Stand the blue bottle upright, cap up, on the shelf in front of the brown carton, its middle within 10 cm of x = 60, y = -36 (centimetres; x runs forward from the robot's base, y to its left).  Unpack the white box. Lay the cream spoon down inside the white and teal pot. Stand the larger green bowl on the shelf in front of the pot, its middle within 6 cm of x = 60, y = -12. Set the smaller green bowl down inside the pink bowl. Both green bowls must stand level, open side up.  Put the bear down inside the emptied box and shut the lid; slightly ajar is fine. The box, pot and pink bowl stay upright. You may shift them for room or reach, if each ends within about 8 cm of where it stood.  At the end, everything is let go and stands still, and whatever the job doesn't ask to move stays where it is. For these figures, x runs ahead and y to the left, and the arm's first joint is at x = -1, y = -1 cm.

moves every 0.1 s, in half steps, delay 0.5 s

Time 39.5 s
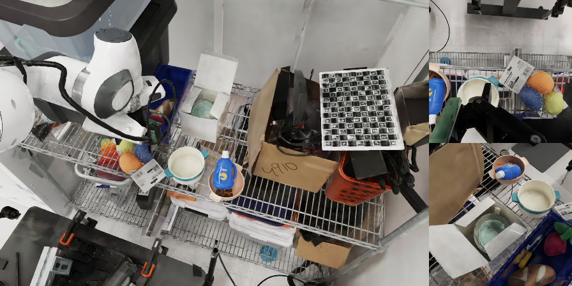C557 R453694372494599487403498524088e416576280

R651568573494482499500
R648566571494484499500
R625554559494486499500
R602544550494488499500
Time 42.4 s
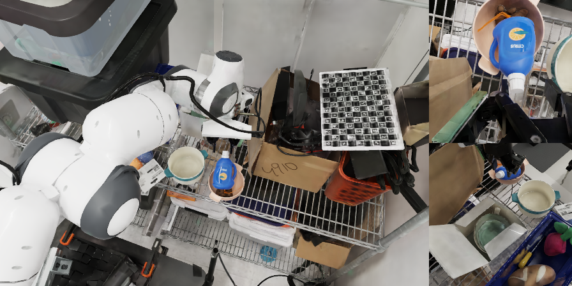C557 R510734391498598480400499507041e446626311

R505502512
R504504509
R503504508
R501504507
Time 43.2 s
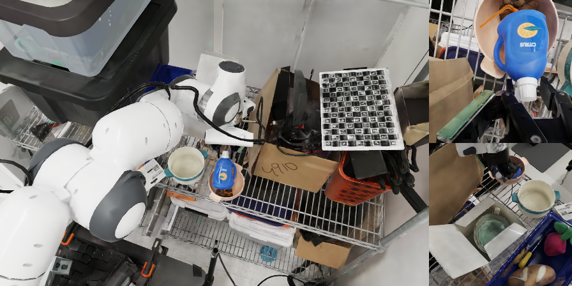C557 R511738391498598481400500507038e447630312

hold
hold
R498498499499500502462
R498498499499500502462
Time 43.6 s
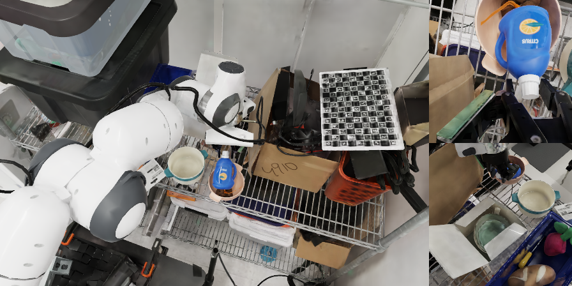C557 R512739392499598482400500507038e447630312

R498498499499500502464
R498498499499500502473
R499498497499500502478
R499498497499500502479
R499498497500500500479
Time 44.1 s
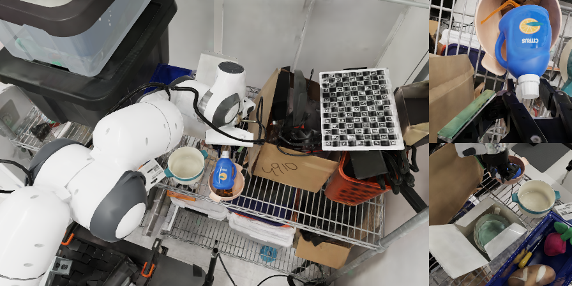C557 R511739392499598482400500507026e447630312

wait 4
R498470499
R499440497
R506406492505510494490
R514380482513522489490
R524382467523542478490
R529394452532556472490
R530416437537566467490
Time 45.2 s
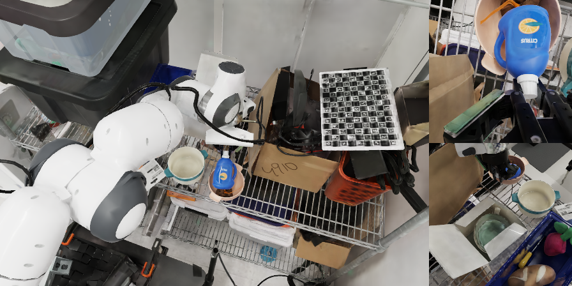C557 R512737392499599483400500507021e447628311

R527434426540570466490
R528450420541572467490
R528460420542574466490
R533472418542572466490
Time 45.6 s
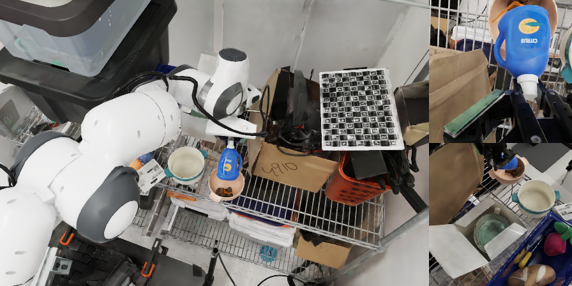C557 R517723394505599490402507517021e446618308

R538478421543572464490
R545486422543570464490
R550490424545570465490
R553494428545570465490
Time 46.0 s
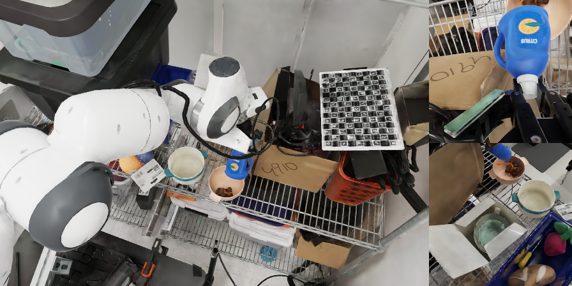C557 R527714386525597508417517553021e439602301

R561500434544568462490
R558518449541560465490
R555534463535550466490
R542564483526534475490
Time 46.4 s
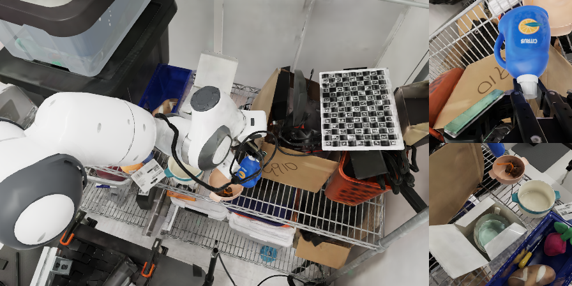C557 R534712376544589514440517579021e433597301

R532584499517520480490
R525578508512510486490
R523560516508506488490
R522534523509504491490
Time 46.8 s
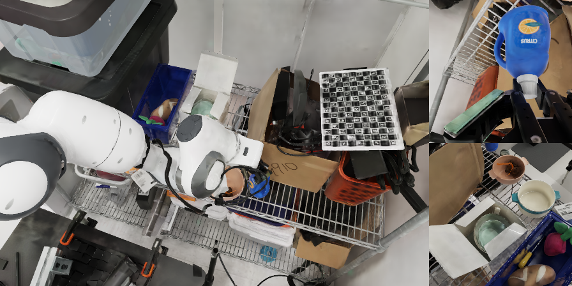C557 R542714364561578512472507596021e425602309

R519516525509502491490
R514502525510502494490
R510502521509502496490
R509502518506502496490
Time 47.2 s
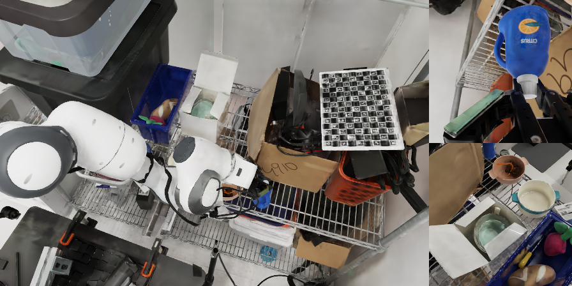C557 R544728360567574509482504598021e422615318

R509502518506502496490
R509502518506502496490
R507502517506502496490
R506502514506502496490
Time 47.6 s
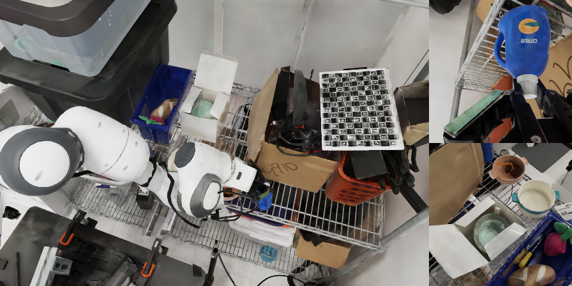C557 R545731361569572510483503598021e422621321

R504502509
R502502505
hold
hold
hold
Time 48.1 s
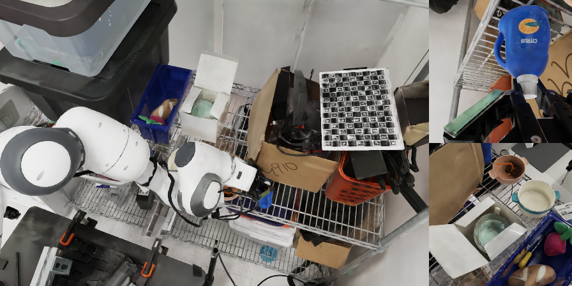C557 R546732362570571511484501599021e422622321

R497502496
R497502496
R497502496
R497502496
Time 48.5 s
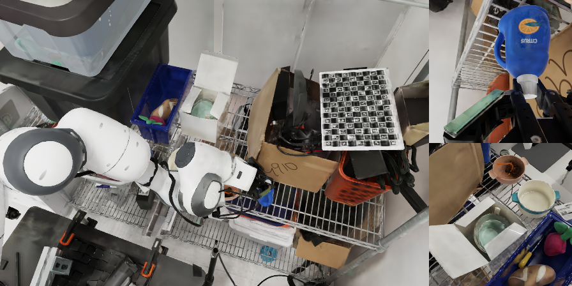C557 R546732363570570512484500599021e422623322

R497502496
R497502496
R497502496
R497502496499500502521
R497502496499500502521
R497502496499500502521
R498498499500500500514
R502490501500500500506
R503484504
R503484504
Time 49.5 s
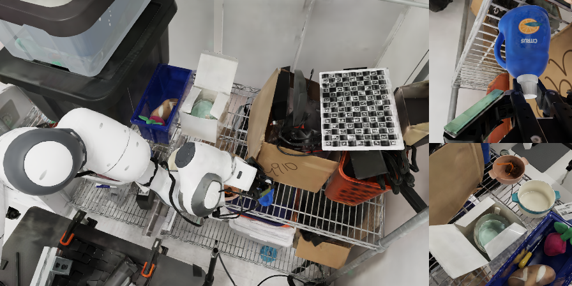C557 R546732363570570511484500599027e422623322

R503484504
R503486504
R501488503
R499492502
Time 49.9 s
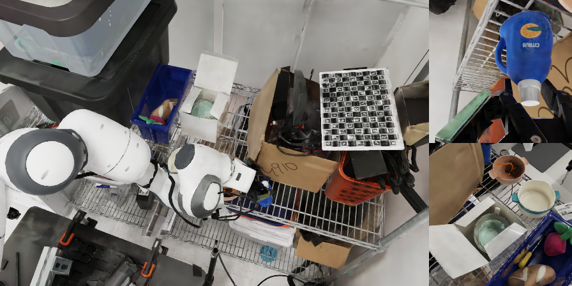C557 R546734362570571511484501599041e422624322

hold
R478478495
R457456492498498504500
R413460498495496518500
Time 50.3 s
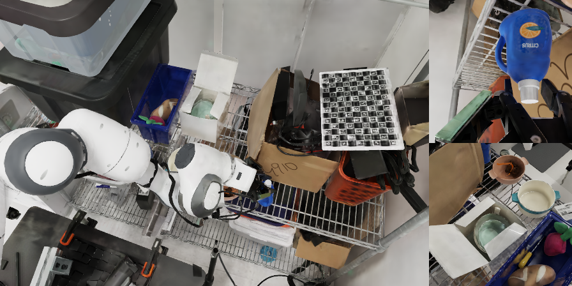C557 R546732363570570511484500599041e422624322

R375472503492492534500
R336498513488488554492
R313514523488482568492
R303518529488480575489
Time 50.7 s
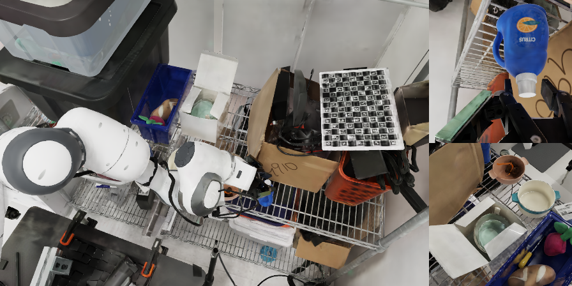C557 R546730364571570512484500599041e421620321

R309514530488478575500
R323512526490478571492
R333518522489480569500
R364524516490486558495
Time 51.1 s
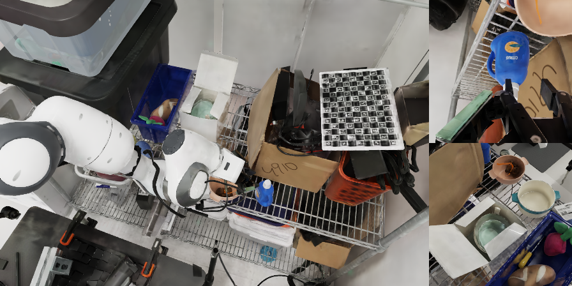C557 R526731366555583509482501598033e420608314

R395528516494490546500
R443524511496494529500
R477520506498498517500
R499516502500500509500
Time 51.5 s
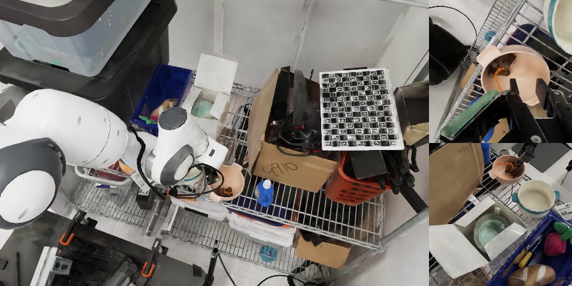C557 R496733372519598507472498596025e427595303

R506516501
R507516499
R507516499
R508516502
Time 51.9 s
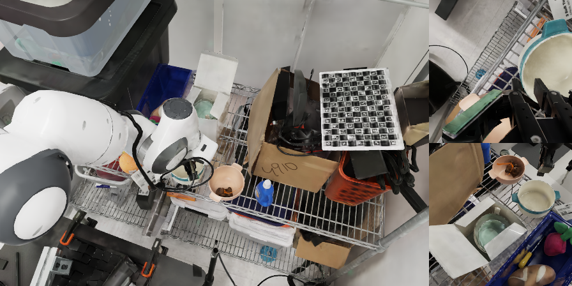C557 R483735374501600505468496595024e430593299

R507514504
R504510505
R501506503
hold
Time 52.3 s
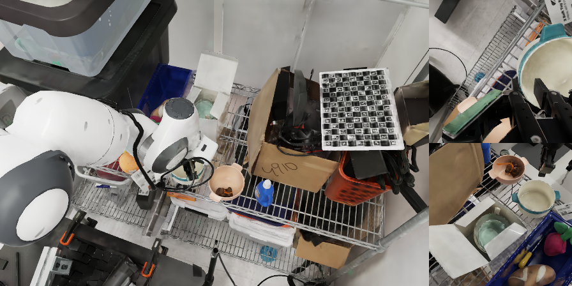C557 R482735374499600505468495594024e431593299

hold
hold
hold
hold
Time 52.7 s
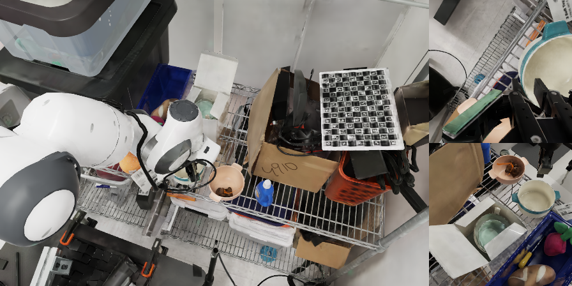C557 R483737374498600505468495595024e432594300

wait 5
R500520500
R499542502
R499554502498500499494
R500564504499500497494
R503556511502500496493
R506546514
R507530517
R500500500500500500500
